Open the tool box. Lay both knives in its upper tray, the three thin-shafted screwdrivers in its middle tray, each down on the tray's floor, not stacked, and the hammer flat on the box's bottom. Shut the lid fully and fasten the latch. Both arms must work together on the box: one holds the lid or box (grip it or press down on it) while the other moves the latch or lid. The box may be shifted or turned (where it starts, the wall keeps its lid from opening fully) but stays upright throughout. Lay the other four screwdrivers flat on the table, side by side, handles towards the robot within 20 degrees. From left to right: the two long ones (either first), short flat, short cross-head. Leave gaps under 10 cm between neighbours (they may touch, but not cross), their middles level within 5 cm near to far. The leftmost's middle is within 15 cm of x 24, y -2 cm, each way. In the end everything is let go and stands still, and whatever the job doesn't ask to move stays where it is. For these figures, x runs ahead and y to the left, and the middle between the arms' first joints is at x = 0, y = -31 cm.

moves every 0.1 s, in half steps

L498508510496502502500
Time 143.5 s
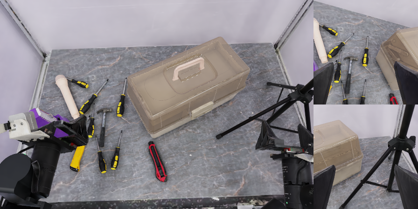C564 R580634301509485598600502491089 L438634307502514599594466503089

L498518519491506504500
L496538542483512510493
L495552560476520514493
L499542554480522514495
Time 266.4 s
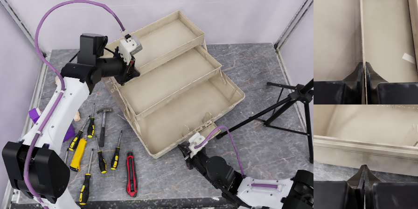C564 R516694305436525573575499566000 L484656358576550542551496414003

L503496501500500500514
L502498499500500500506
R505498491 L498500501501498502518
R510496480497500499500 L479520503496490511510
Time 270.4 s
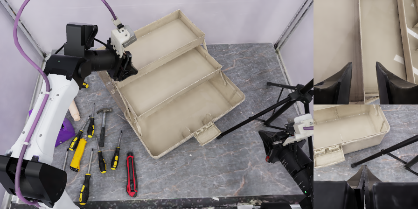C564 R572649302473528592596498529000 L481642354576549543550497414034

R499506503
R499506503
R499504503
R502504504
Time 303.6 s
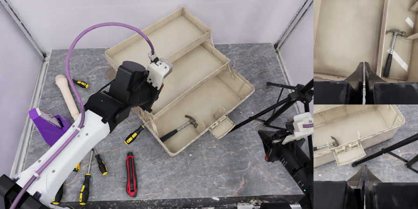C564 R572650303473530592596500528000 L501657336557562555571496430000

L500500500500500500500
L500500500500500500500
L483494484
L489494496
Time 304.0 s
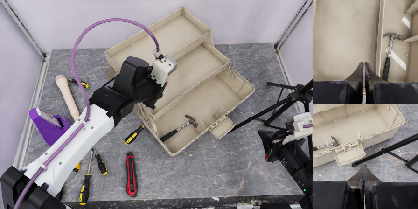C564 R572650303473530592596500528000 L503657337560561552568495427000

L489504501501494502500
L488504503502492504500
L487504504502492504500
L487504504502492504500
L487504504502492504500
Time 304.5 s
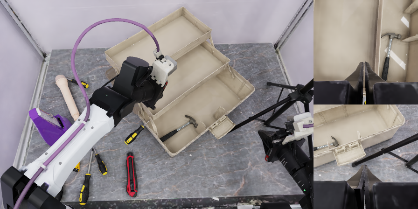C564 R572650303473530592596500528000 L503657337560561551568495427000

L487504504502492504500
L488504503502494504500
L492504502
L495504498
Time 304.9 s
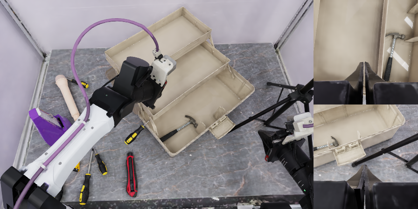C564 R572650303473530592596500528000 L502657337557562554570497429000

L496504497
L499504498
hold
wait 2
L494500492501500497514
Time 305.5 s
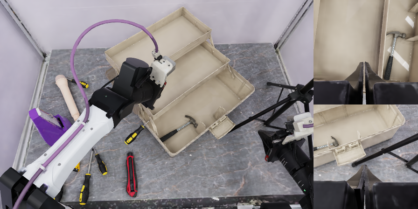C564 R572650303473530592596500528000 L502657337557562554570497429000

L485498483501498497507
L464496462501498497517
L449486449503496496508
L454484460503496496509
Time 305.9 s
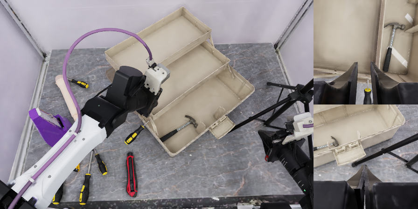C564 R572650303473530592596500528000 L496658330556562554571497430017

L450484460505496496515
L448492456503498496514
L452508454497498499511
L452510450497500499509
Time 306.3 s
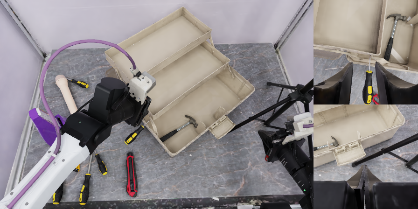C564 R572650303473530592596500528000 L488656324555560558574497432032

L456512450497502499508
L467522458496502500507
L472532465
L483536473496504500500
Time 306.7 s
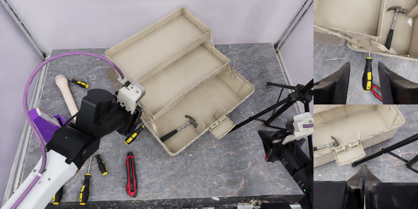C564 R572650303473530592596500528000 L482657317555559559575497434040

L484542476495506503500
L487534482498506501500
L492522488500506500500
L493520490502506499500
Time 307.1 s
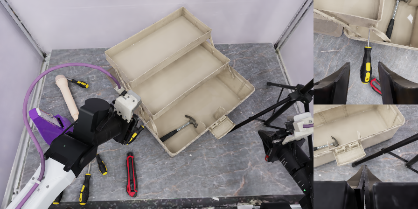C564 R572650303473530592596500528000 L479662313554561558575496434040

L497518493502506499500
L497516495502506499500
L499512498502506499500
L499512498502506499500
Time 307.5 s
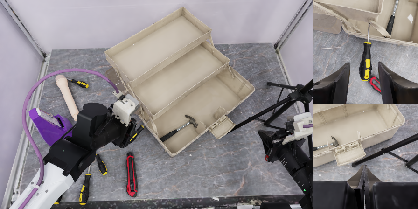C564 R572650303473530592596500528000 L478665312555560558575495434040

L498512496502506499500
L498514496500506500500
L499510498501506502500
L503506501501506502500
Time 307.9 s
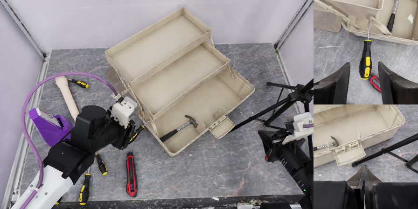C564 R572650303473530592596500528000 L477666311555560558575495434040

L504504503501506502500
L504504503500506500500
L504506503500506500500
L504504503500506500500
L504506503
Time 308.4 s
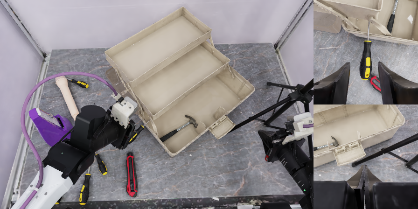C564 R572650303473530592596500528000 L477665311556559558574496433040

L503506501
L503506501
L501506502
L500506500
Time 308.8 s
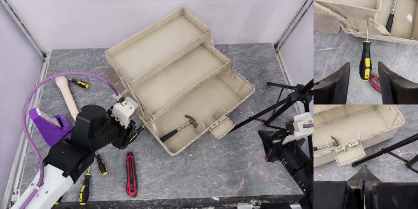C564 R572650303473530592596500528000 L478666311557560557573496432040

hold
hold
hold
L503508501502502499500
L505514502504504498500
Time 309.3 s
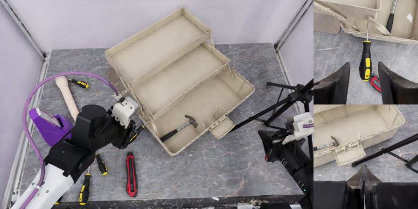C564 R572650303473530592596500528000 L478667311557560557573496432040

L512532506508508494500
L516542510513510489500
L520546515515510489500
L523536520515510489500
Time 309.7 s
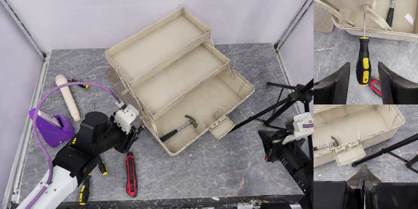C564 R572650303473530592596500528000 L479676311560558555570495429040

L525512524515508490500
L523504525514506491500
L518500520511504495500
L515506517507502497500
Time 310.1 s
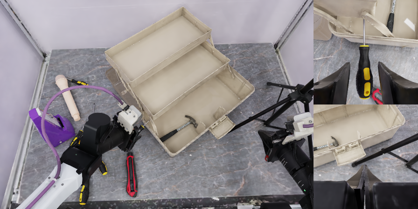C564 R572650303473530592596500528000 L481679313563554556569495427040

L512508512
L512510507
L512510506
L512512506
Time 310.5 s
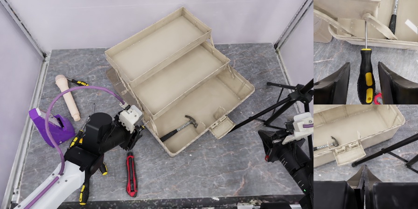C564 R572650303473530592596500528000 L482681315563553557569496427040

L510510506
L509508505
L508502503
L507500501
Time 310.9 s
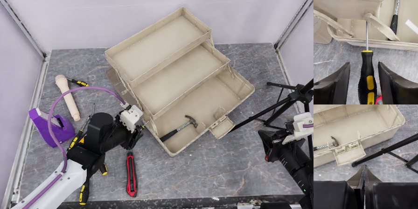C564 R572650303473530592596500528000 L482683316563553557569496427040

L508500498
L505500497
L505502497
L505502497
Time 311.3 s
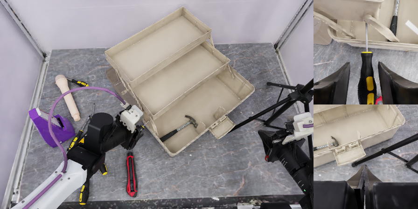C564 R572650303473530592596500528000 L483682316564552557568496427040

L504502498
L502502499500500500491
L498500501500498500491
L498500501500498500493
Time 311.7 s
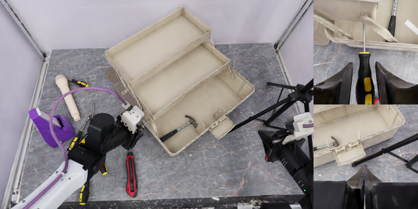C564 R572650303473530592596500528000 L483683315564552556568496427031

hold
hold
hold
L500500500500500500469
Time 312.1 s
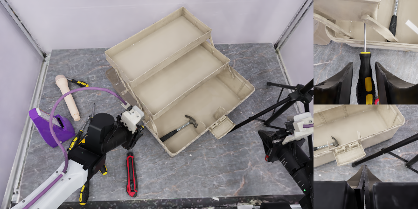C564 R572650303473530592596500528000 L483683315563552557568497427027

L500500500500500500469
L500500500500500500479
L500500500500500500482
L500500500500500500482
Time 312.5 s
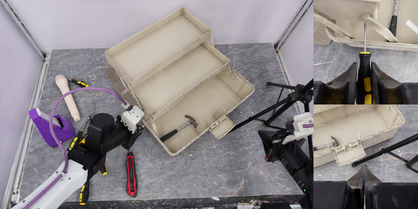C564 R572650303473530592596500528000 L483683315563552557568497427019

L500500500500500500482
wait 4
L496500495
L492500493
L483502484
L472504474
L465506464
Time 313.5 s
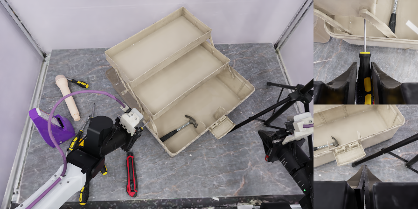C564 R572650303473530592596500528000 L482683313563552558569497427019

L460504462
L458504463
L460504462
L460504457
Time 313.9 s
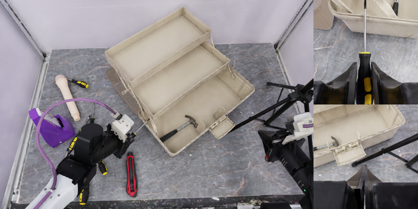C564 R572650303473530592596500528000 L475684309562551559570497429019

L458502454498506501490
L455496448498508501490
L454492445496508502490
L462476447493508503490
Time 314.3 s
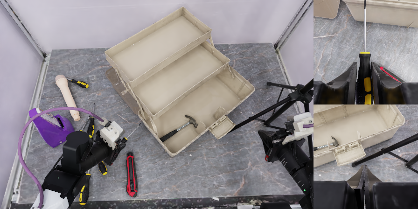C564 R572650303473530592596500528000 L468681303561550561571498430019

L470464450489510505490
L483442464485510510490
L491410482487510511490
L499390503487508511490
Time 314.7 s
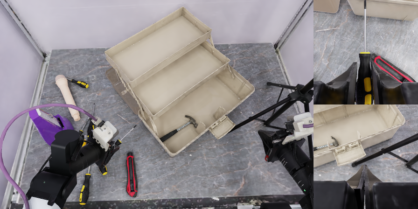C564 R572650303473530592596500528000 L465672300561554558570497429019

L503392510486508513490
L502408513481506516490
L500416513481504516490
L498434505485504514490
